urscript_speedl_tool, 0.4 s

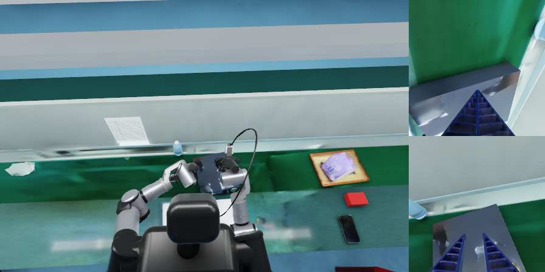R 105 1229 682, -12 62 78, 98 18 1, 27. L -71 1323 623, 5 92 39, -19 -38 91, 0. Camera 1429, 0 83 56, 100 0 0

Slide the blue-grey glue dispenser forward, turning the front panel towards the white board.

speedl(in_tool([-0.020, -0.064, 0.026, -0.03, -0.02, 0.38]), a=5) # right
rq_move(255) # right
speedl(in_tool([0.089, -0.008, -0.052, 0.00, 0.00, 0.00]), a=5) # left
rq_move(255) # left
